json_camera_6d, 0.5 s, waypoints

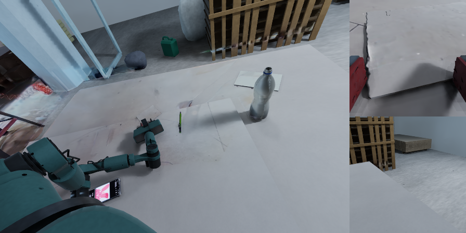R 575 166 126, 55 -71 43, 80 31 -52, 86. L -168 37 896, -26 -36 90, 90 -42 9, 53. Base. Head 37 52. Camera 647, -23 -65 -72
{"right": {"position": [0.575, 0.166, 0.126], "rotation": [-0.233, -0.632, -0.739, 0.799, 0.309, -0.516], "gripper": 0.086}, "left": {"position": [-0.168, 0.037, 0.896], "rotation": [-0.346, -0.834, -0.431, 0.902, -0.421, 0.091], "gripper": 0.053}, "base": [0.000, 0.000, 0.000], "head": [0.653, 0.904]}

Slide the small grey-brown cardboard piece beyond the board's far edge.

{"right": {"position": [0.575, 0.166, 0.126], "rotation": [-0.232, -0.633, -0.739, 0.799, 0.309, -0.516], "gripper": 0.086}, "left": {"position": [-0.168, 0.037, 0.896], "rotation": [-0.346, -0.833, -0.431, 0.902, -0.421, 0.092], "gripper": 0.052}, "base": [0.008, 0.015, -0.002], "head": [0.652, 0.904]}
